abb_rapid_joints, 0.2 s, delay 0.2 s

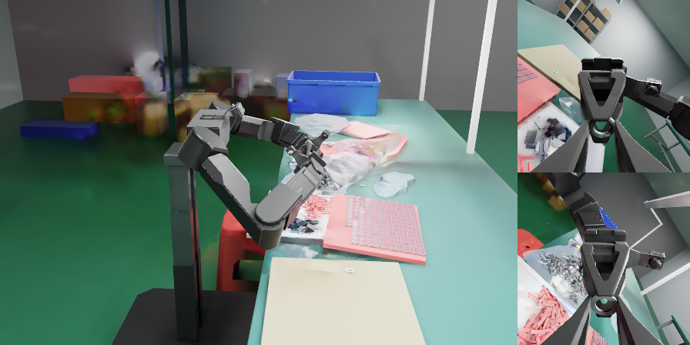R joints -58 43 61 -112 -24 30 -12, 469 1 225, 0 100 0, 68 0 73, 25. L joints 61 -47 -72 112 118 -17 -23, 469 17 227, 1 -100 0, -73 -1 69, 25. Torso joints 120. Base. Camera 416 -1746 811, -7 94 -34, 100 7 0
T_ROB_R: MoveAbsJ [-57.7,42.7,60.6,-112.1,-23.8,29.9,-11.9], vmax, fine, tool0;
T_ROB_R: g_MoveTo 24.8;
T_ROB_L: MoveAbsJ [60.8,-47.5,-71.9,112.5,118.5,-17.3,-22.5], vmax, fine, tool0;
T_ROB_L: g_MoveTo 24.7;
Set_torso [120.0];
Set_base [0.0,0.0,0.0];

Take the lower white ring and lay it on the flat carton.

T_ROB_R: MoveAbsJ [-57.7,42.6,60.6,-112.1,-23.8,29.7,-11.9], vmax, fine, tool0;
T_ROB_R: g_MoveTo 20.0;
T_ROB_L: MoveAbsJ [60.8,-47.5,-71.9,112.5,118.5,-18.0,-22.7], vmax, fine, tool0;
T_ROB_L: g_MoveTo 40.0;
